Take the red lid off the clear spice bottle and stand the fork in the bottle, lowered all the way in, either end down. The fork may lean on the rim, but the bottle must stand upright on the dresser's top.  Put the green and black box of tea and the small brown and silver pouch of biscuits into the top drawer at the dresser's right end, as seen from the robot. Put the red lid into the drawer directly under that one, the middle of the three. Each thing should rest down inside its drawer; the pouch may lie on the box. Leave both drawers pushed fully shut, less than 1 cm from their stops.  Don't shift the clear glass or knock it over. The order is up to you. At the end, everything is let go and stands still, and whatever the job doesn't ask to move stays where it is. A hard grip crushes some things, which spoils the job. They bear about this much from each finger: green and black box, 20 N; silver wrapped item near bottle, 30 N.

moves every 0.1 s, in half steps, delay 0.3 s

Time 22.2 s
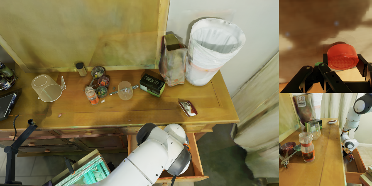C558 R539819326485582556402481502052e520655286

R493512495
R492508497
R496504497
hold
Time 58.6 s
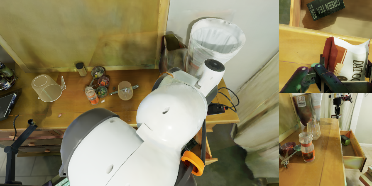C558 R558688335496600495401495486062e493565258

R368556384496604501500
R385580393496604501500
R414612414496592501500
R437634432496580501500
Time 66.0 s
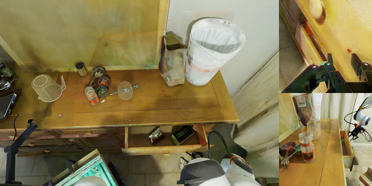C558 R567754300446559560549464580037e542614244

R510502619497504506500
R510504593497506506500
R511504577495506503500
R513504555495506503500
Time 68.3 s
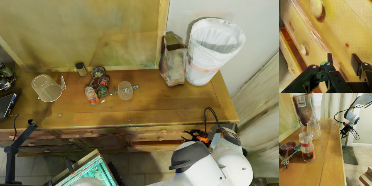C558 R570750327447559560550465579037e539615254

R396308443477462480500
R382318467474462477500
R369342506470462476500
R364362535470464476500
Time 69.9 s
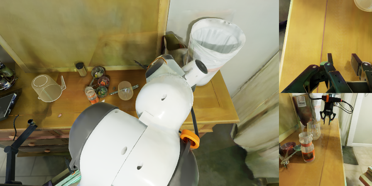C558 R514692363457590505484486598037e495571268

R432484610482486487500
R447488592484488489500
R478494555485494491500
R501498529489498494500
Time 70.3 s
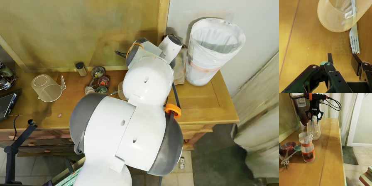C558 R500689380463593497473492596037e493577277

R517502509491500494500
R519500497491502494500
R517498493493502495500
R516496493493502495500
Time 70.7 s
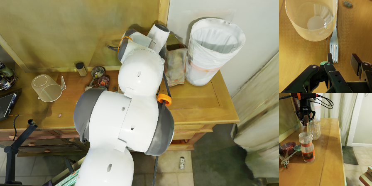C558 R493688390465594493469496595037e491583285

R511496494494500497500
R507498495
hold
hold
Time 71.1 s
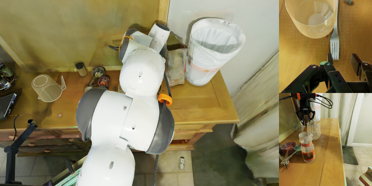C558 R495687390467594491469498595037e492584286

hold
hold
hold
hold
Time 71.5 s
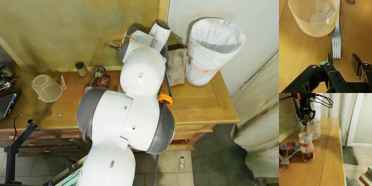C558 R496687389467594489469500595037e492584286

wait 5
R492522497500502500500
R487546494
R479570490
R475588492500504498500
R477584492
R481572495
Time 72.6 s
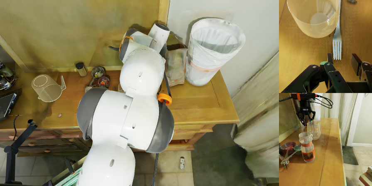C558 R495690389467594489469501595037e492585287

R489548496
R494530497
R498518498
R498514498
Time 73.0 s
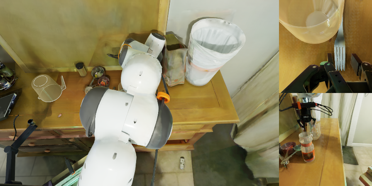C558 R491701388467594488470502595037e492588289

R498512498504502499462
R498512498504502499462
R499510496504502499465
R499510496502502498475
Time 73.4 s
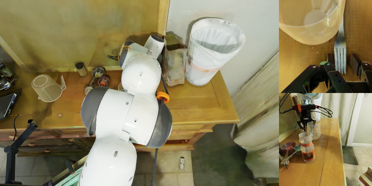C558 R491703388467594488470501595036e492589290

R503502505502502498478
R507496516502502498478
R512482524502502498478
R516466535
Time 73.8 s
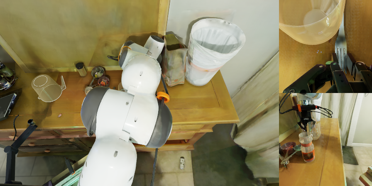C558 R491704388467594488470501595021e492589290

R510430538504498499490
R502400535506496499490
R477368539519480493490
R453342538535464488490
R428328530550446482490
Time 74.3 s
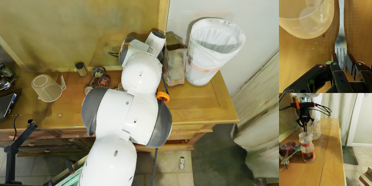C558 R493698393468594491470499595021e491588290

R417324522561434478490
R415340499565430475490
R418354482566428473490
R421372462568426471490
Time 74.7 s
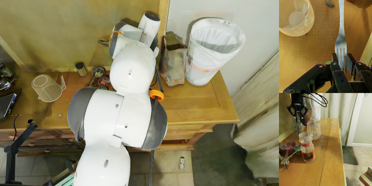C558 R487677402473596504455484588021e487581285

R421384452568426473490
R424394438568428473490
R427402428568428471490
R429412419568432469490
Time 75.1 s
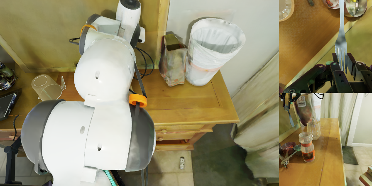C558 R472653407479593529426465557021e478568271

R456444425550452472490
R461450422548456472490
R478468439534468478490
R463462433543462477490
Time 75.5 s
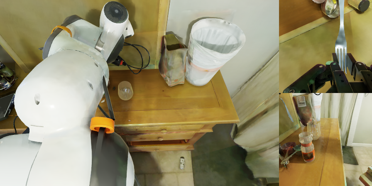C558 R458637402472581552410459514021e469559255

R470470442534470480490
R452462429543462477490
R464468437536470480490
R446460413545460477490
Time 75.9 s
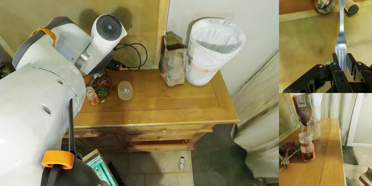C558 R451630395467572561406466489021e462556243

R430454390553452475490
R424464379553452475490
R427474373549456478490
R451508396536468482490
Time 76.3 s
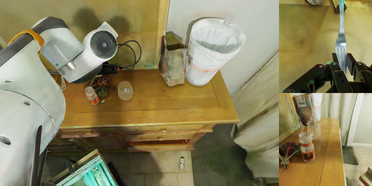C558 R441624387459562567409477466021e458555233

R475536423525478486490
R494540450514488490490
R505530472507492493490e489504482
R507514485505496495490
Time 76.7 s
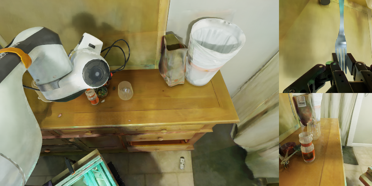C558 R429620373450550571417494445021e455556219

R508504489507498495490
R510502492507498495490
R510504490505498495490
R508504491
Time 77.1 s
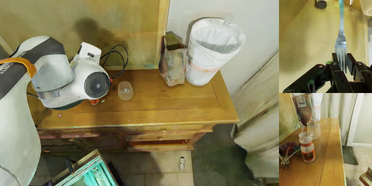C558 R428624370448549570419497442021e455556217

R505504493
R501502494
hold
hold
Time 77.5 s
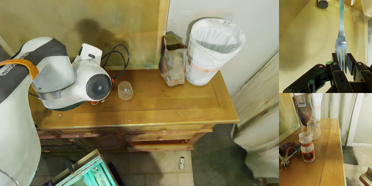C558 R429625369448549571419499441021e454556216

hold
hold
hold
R502516500
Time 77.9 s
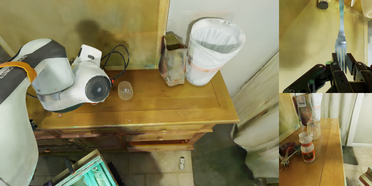C558 R429625368449549571419500441021e453557215

R505530497
R505546497
R504556499
R502562502
R501566504
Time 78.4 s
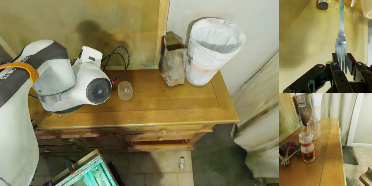C558 R430627368449548571419500442021e454556215

R501568506
R501568506
R501576504
R501584504
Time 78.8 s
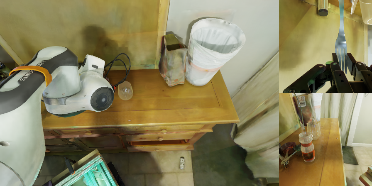C558 R430634367449548571419500442021e454556218

R502592502
R504598503
R502594502
R502588502
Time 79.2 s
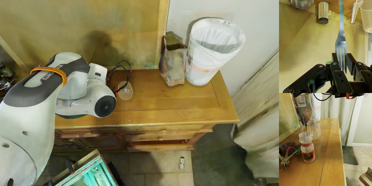C558 R431644366449548572419500442021e455555223

R500572502
R498562502
R498542502
R496528501
